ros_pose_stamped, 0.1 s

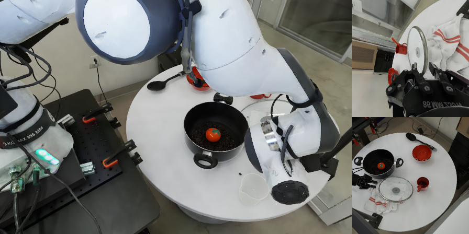R 650 -302 108, 71 50 -49, -15 -58 -80, 40. Camera 141 -474 690, 36 56 -75, 82 -56 -3
pose: {position: {x: 0.6495, y: -0.3022, z: 0.1079}, orientation: {x: -0.831, y: 0.237, z: -0.316, w: 0.393}}
gripper: {position: 0.0397}

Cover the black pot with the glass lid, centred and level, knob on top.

pose: {position: {x: 0.6760, y: -0.2896, z: 0.0758}, orientation: {x: -0.826, y: 0.235, z: -0.326, w: 0.395}}
gripper: {position: 0.0390}
